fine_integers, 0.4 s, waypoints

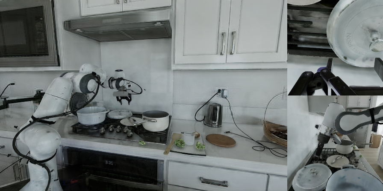R 663 444 165, 27 25 -93, -73 68 -3, 70. Camera 52 -815 476, 54 83 -16, 84 -55 -1
66301,44429,16451,-11095,25439,1782,7030

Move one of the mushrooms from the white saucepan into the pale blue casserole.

73028,23069,17650,-11903,26216,553,7046
